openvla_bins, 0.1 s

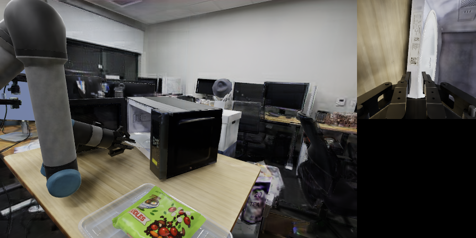R -216 112 771, 60 29 75, 34 -94 8, 18. Camera 371, 6 -97 -23

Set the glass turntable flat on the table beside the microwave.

129 122 128 131 129 125 1
